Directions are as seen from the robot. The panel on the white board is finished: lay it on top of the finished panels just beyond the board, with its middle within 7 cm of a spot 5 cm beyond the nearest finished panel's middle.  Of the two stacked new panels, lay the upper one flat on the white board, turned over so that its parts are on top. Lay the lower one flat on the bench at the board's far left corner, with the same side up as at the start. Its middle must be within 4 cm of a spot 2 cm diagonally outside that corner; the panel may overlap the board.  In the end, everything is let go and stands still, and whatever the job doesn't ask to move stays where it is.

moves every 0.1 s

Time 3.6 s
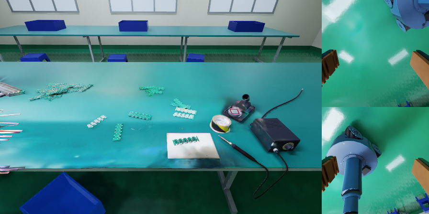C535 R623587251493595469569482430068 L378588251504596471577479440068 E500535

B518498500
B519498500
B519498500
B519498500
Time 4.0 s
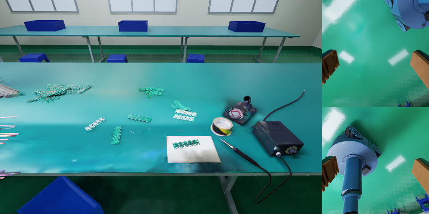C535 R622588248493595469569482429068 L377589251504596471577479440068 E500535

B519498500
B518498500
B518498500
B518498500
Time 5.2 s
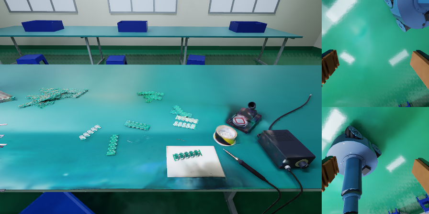C535 R619588247493595469569482429068 L374589249504596471577479440068 E500535

B519498500
B519498500
B519498500
B519498500
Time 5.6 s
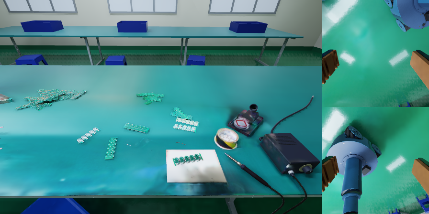C535 R626586245493595469569482429068 L380587248504596471577479439068 E500535

B518498500
B518498500
B518498500
B519498500
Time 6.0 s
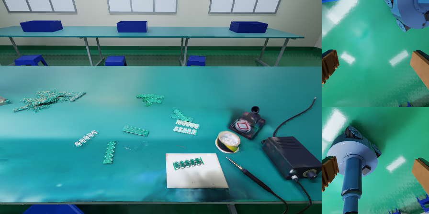C535 R623588248493595469568482429068 L377589251504596471577479439068 E500535

B519498500
B519498500
B519498500
B518498500
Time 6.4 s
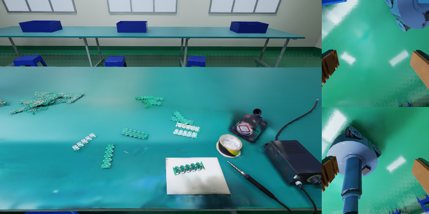C535 R626589250493595469569482430068 L380589252504596471577479440068 E500535

B518498500
B518498500
B518498500
B519498500
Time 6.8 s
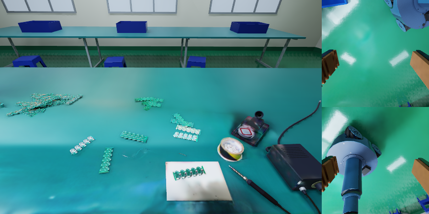C535 R621587253493595469569482430068 L376587254504596471577479440068 E500535

B519498500
B519498500
B519499500
B518499500
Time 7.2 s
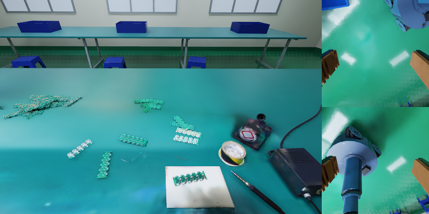C535 R624588250493595469569482430068 L378588250504596471577479440068 E500535

B518498500
B518498500
B519498500
B519498500
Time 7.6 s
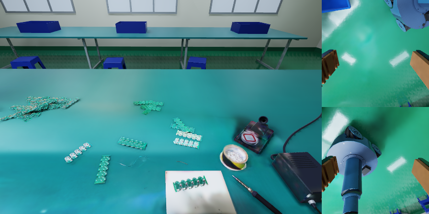C535 R624589251493595469569482430068 L379590251504596471577479440068 E500535

B519498500
B519498500
B518498500
B518498500
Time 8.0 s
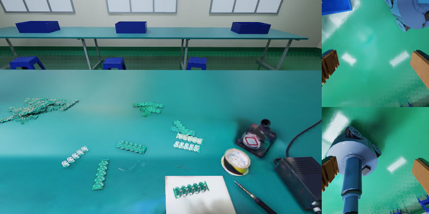C535 R619586249493595469569482430068 L374586250504596471577479440068 E500535

B518498500
B519498500
B519498500
B519498500
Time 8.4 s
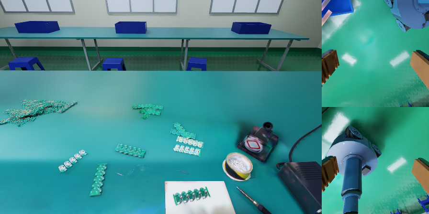C535 R625586248493595469569482430068 L380587249504596471577479440068 E500535

B519498500
B518498500
B518498500
B518498500
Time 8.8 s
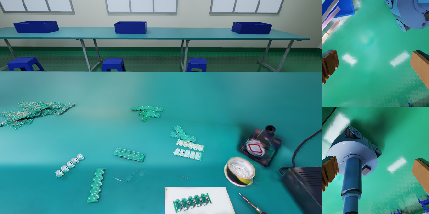C535 R620588250493595469569482430068 L375588250504596471577479440068 E500535

B519498500
B519498500
B519498500
B519498500
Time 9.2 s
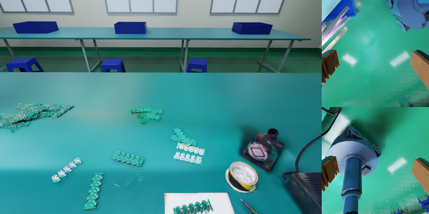C535 R620585248493595469569482429068 L375585250504596471577479440068 E500535

B518498500
B518498500
B518498500
B518498500
